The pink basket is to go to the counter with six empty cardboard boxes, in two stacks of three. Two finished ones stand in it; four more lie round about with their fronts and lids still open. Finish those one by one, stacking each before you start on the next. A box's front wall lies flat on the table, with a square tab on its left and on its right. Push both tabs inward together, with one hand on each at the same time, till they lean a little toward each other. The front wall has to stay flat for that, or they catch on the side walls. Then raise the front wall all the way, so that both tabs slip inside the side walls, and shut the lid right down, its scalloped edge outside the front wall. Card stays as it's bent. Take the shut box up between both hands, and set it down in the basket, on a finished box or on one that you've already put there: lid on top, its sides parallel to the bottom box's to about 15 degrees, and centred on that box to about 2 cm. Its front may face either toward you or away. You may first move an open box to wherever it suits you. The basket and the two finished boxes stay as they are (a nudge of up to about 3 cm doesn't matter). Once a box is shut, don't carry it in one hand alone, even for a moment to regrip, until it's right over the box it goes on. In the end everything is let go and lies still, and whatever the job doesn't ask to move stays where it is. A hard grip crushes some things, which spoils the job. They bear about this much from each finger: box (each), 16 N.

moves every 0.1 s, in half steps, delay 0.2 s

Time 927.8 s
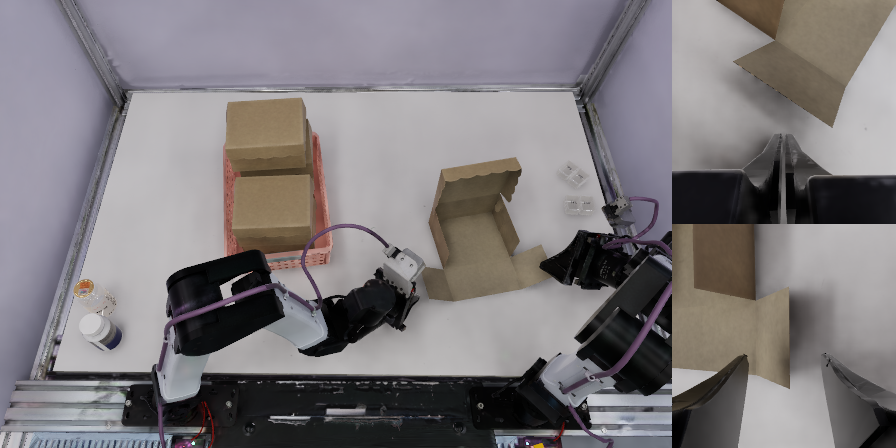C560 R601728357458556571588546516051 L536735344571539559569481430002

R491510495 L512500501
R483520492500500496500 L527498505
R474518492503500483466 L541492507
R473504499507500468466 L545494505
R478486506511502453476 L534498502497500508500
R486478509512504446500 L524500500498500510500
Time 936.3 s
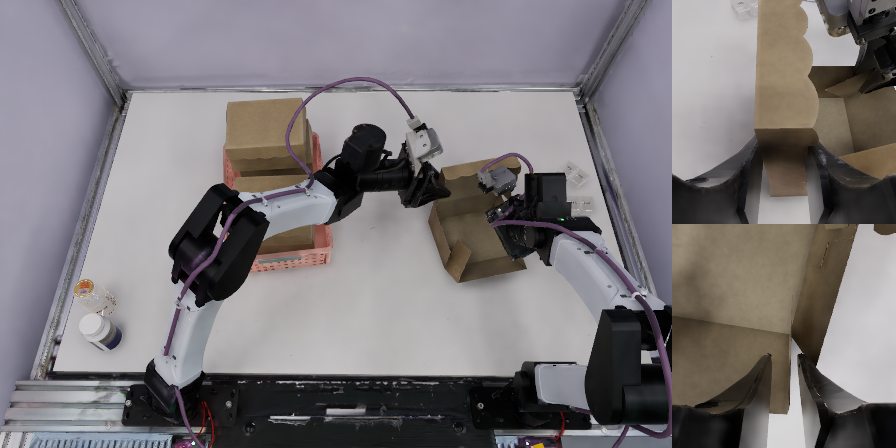C560 R580723367491582556588480543019 L549702386597519518519495402027

R494520399505520529500
R486550405501520530500
R479568413502522532500
R477570429500518529500
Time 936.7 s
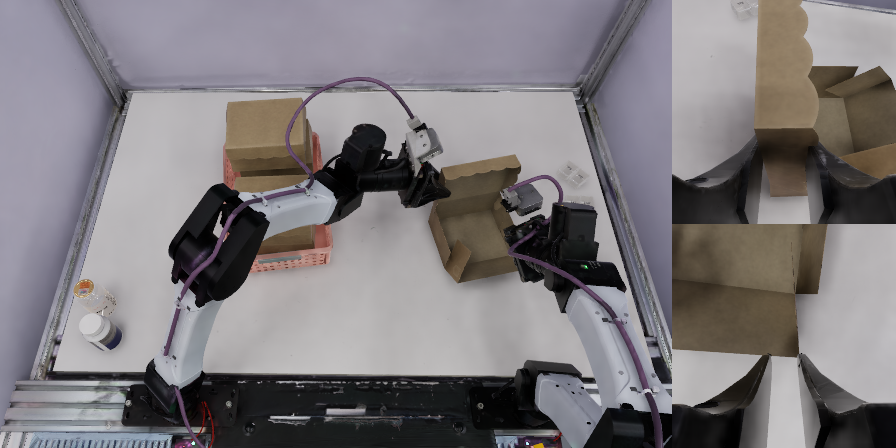C560 R582718355490574567593484533019 L549702386597519518519495402027

R473576457500518529500
R469576486504518527500
R463564520500516522500
R462532551504512514500
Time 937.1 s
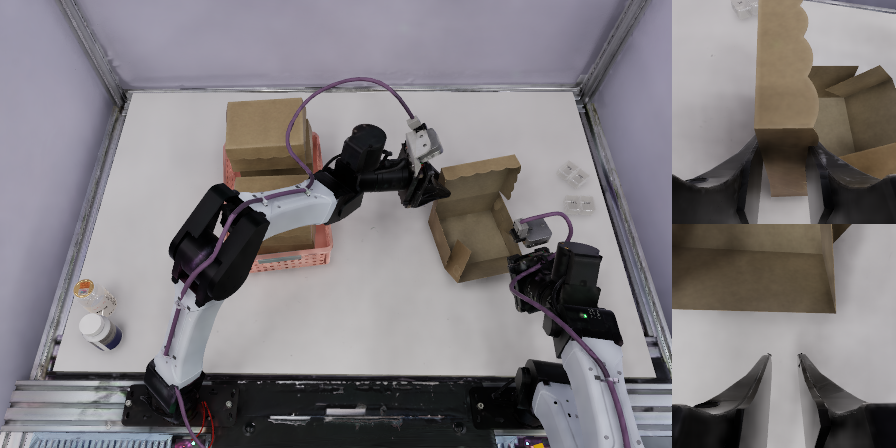C560 R580726345487570571597493525019 L549702386596519518519495402027

R471482584510512506500
R483458599512514503500
R490440611519514502500
R493444612521512503500
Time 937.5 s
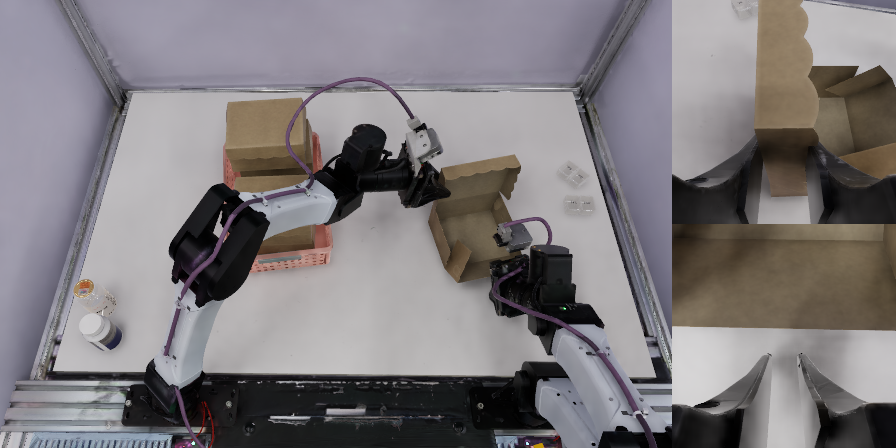C560 R573735347482575564597502524019 L549702386596519518519495402027

R493466598519510502500
R492482586514510502500
R493482565513508500500
R494478549513508500500
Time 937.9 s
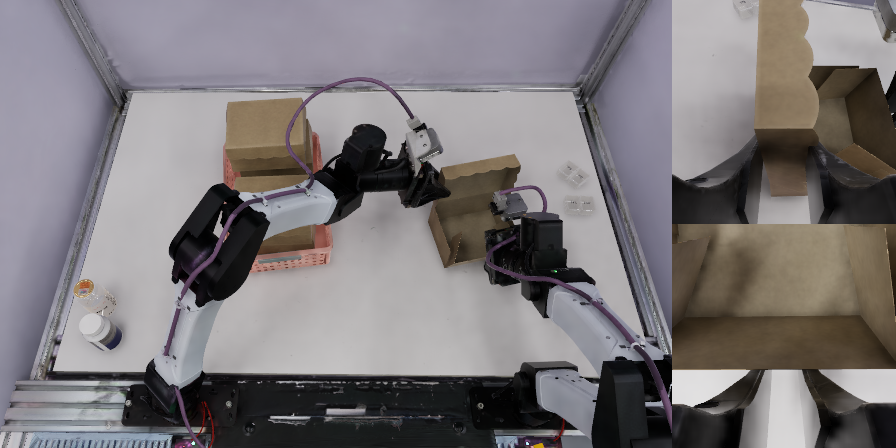C560 R572731360484573566598502522019 L549702386596519518520495402027

R498476534515508499500
R500480524513506500500
R504474500512506501500 L501500493510500502500
R508466481510506502500 L502500486519500502500
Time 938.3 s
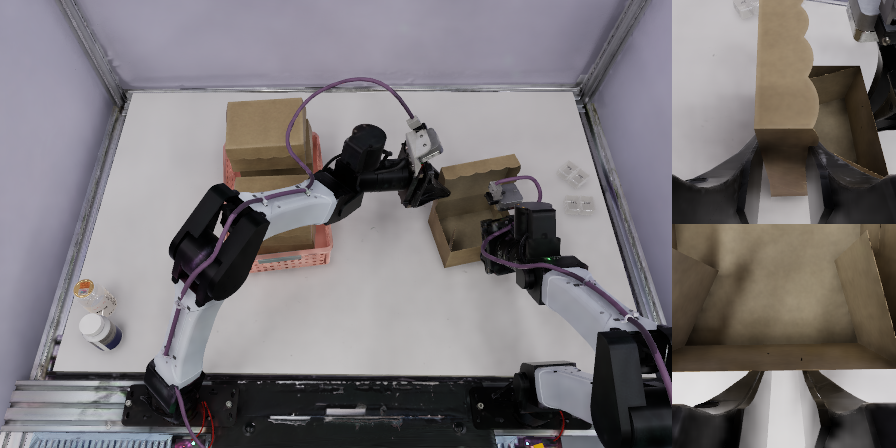C560 R571731365484573567598501521019 L549702386596519519520495402027

R513448456510504502500 L503502479529500504500
R516448435504500500500 L502502472537500507500
R517470432 L498502472533500509500
R515468442489490501486 L496504473536500510500
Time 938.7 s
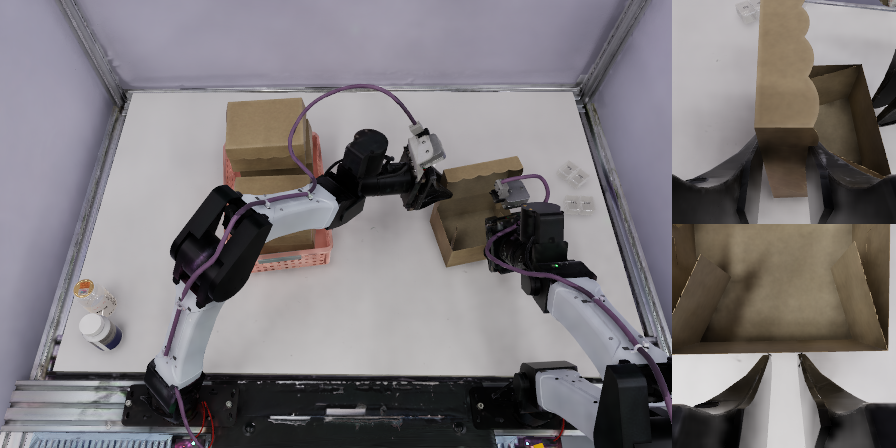C560 R572723363485567573598500521019 L550703385596518520520502402027

R512458459487482500486 L495504471536500512500
R510448473489480501491 L496504473534500511500
R504432485494476501500 L495506471536500512500
R500432487494470501500 L495506471536502512500
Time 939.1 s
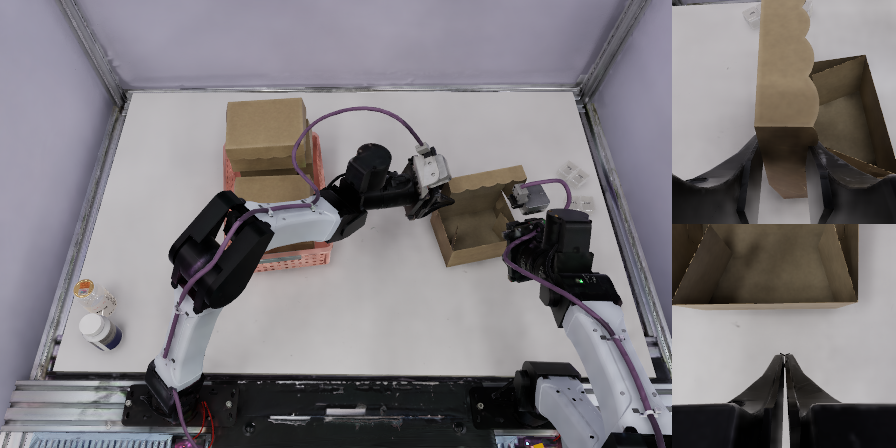C560 R576713357483567573597500523002 L551704381596517524520522404027

R501438488494472501500 L492506475534502511500
R499436503494466501500 L492508473536500512500
R495442509494460501500 L493510472539500512500
R491458509495466503500 L492508475532500511500
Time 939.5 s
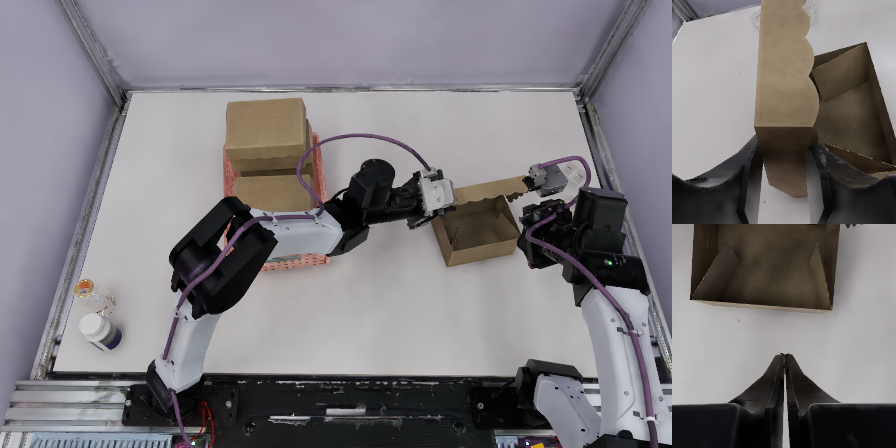C560 R578701357477566571595499532002 L552705379595516526519536409027

R486476522496464502500 L492508477532500511500
R482496526495464503500 L492510477531500510500
R483494535499466503500 L492510477531502510500
R485494538502470504500 L491508482528500509500
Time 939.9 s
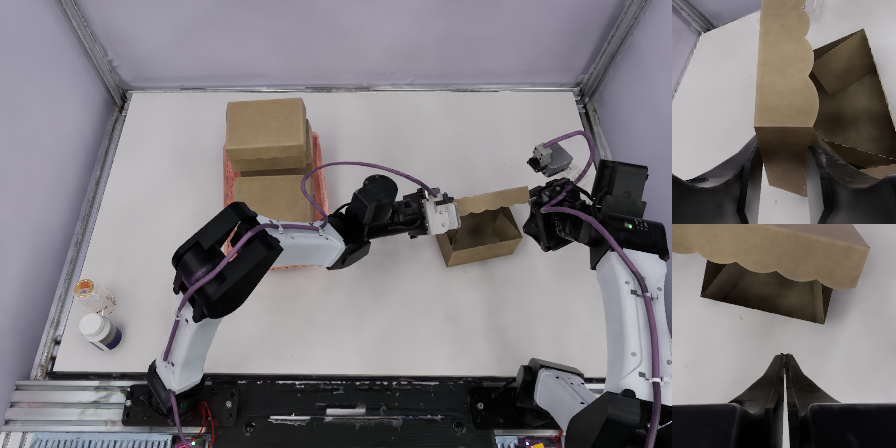C560 R578696361466569564589501546002 L553707376595514529518552416027

R488498530504476503500 L491506486524500509500
R488494526505480502500 L491506491521500508500
R489494523505484502500 L492504493519500507500
R490496520504486503500 L493504494516500506500
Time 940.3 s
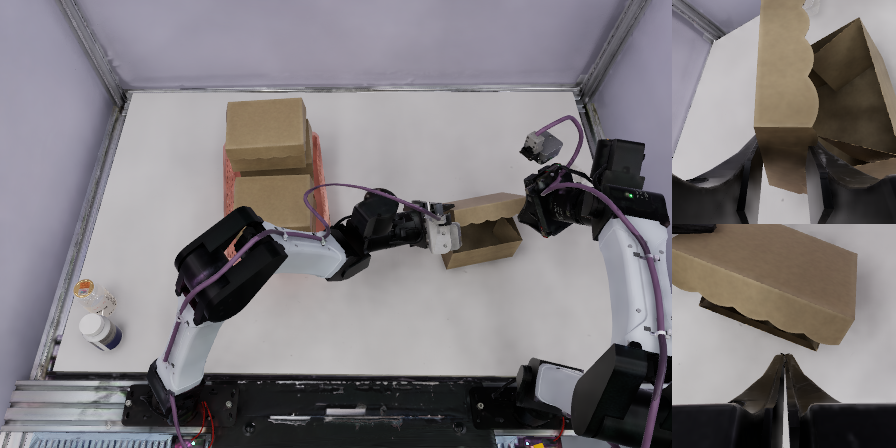C560 R577696366458570558582503557002 L553709373594514530515562423027

R488496521504486503500 L493504494515500504500
R488494521504486503500 L493504494515500504500
R487496519502486504500 L493504494515500504500
R488496512502490504500 L494502496512500503500
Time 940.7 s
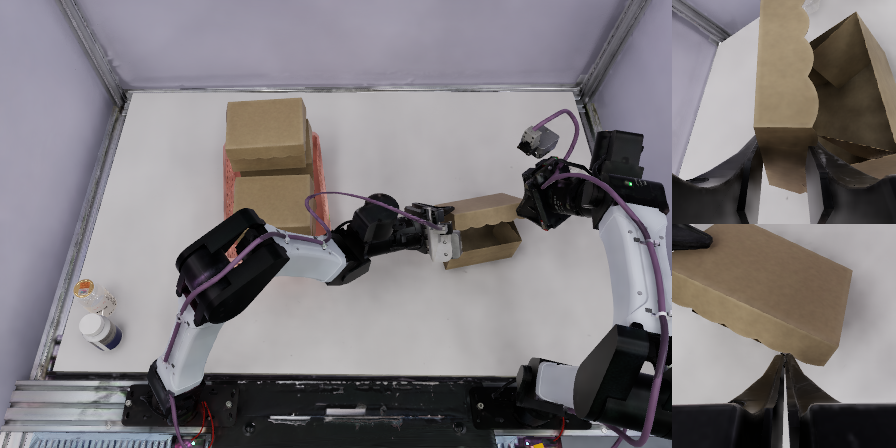C560 R577696370455569556579502561002 L553710372594514531514567427027

R489496505502492504500 L493502499508500503500
R488496499501494502500 L494502501505500502500
R488496499 L494502501
R488496499 L494502501
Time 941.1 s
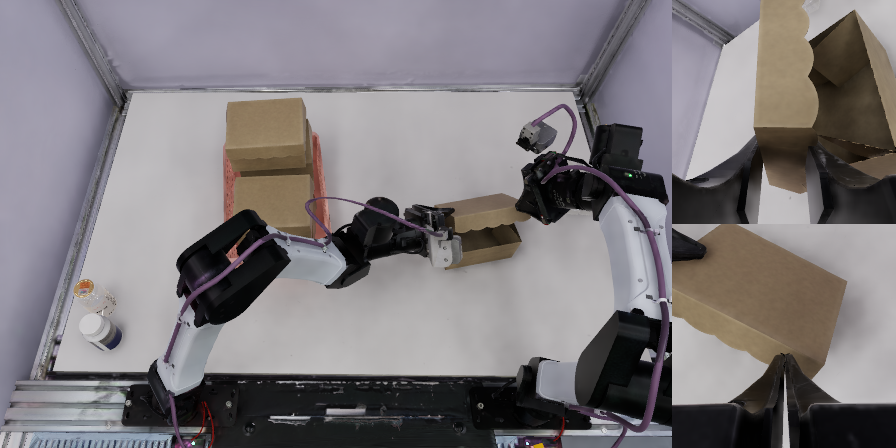C560 R577696372453569555577502564002 L553710372594513531513569429027

R491496500 L494500501
R491496500 L495500503
R493496499 L496498502
R493498499 L497498504
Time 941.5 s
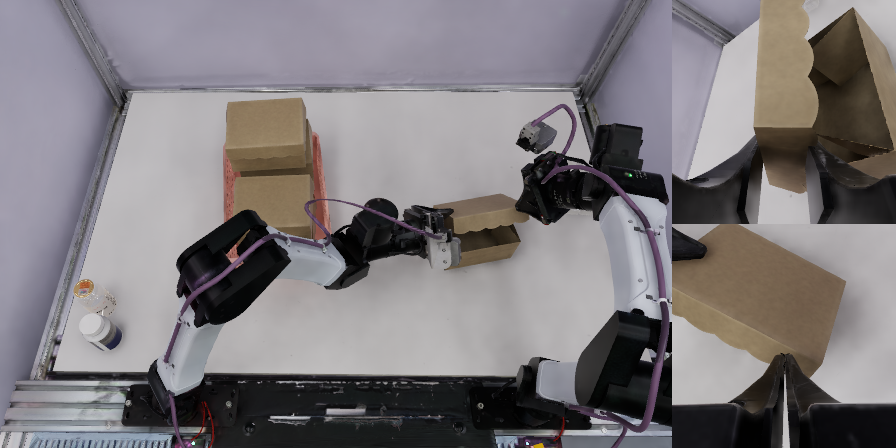C560 R577696372453569555577502564002 L552710372594514531513570430027

hold
L499498503
L498498501
hold
